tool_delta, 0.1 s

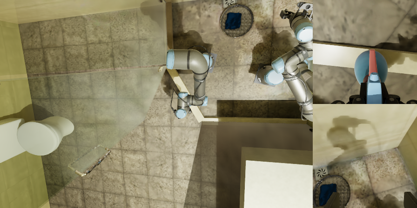R 413 1384 272, 9 87 49, 98 2 -20, 88. L -214 1750 -382, 0 100 0, -64 0 77, 20. Camera 2000, -27 94 -21, 96 27 0

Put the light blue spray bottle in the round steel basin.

L501499459500500500480
